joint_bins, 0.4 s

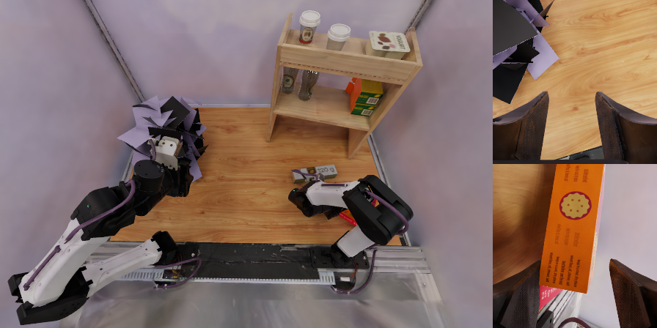R joints 38 93 34 -56 62 32, 174 -353 61, 38 -83 -41, 12 -40 91, 65. L joints -46 43 68 -60 -26 -18, 180 212 294, 83 -23 -52, -26 -97 1, 47. Camera -114 13 855, 51 2 -86, 2 -100 -1

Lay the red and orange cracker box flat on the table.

152 118 152 75 103 156 196 128 128 128 128 128 128 133
